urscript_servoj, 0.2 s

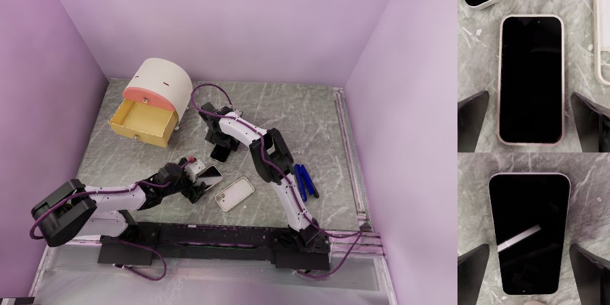R joints 41 135 110 -55 20 61, 381 -14 20, 34 -15 -93, -38 -93 1, 89. L joints -46 73 16 21 3 2, 201 79 36, 52 -63 -58, -77 -64 1, 89. Camera -162 -49 974, 47 1 -88, 4 -100 1
servoj([0.7084, 2.3616, 1.9123, -0.9633, 0.3447, 1.0637]) # right
rq_move(2) # right
servoj([-0.8074, 1.2729, 0.2707, 0.3687, 0.0591, 0.0382]) # left
rq_move(2) # left

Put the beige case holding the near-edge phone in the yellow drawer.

rq_move(0) # right
servoj([-0.8137, 1.3474, 0.2446, 0.5087, 0.0549, 0.0337]) # left
rq_move(1) # left
